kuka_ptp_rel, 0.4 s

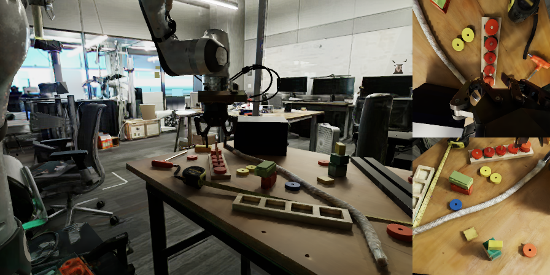R joints 24 27 -1 -108 2 136 -30, 583 251 63, 0 0 -100, -78 62 0, 50. Camera 56 -320 248, 63 75 -20, 76 -65 -2

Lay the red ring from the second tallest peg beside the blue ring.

PTP_REL {A1 -0.08, A2 2.00, A3 0.06, A4 -0.21, A5 0.06, A6 2.20, A7 -0.11}
GRIP(50.7)
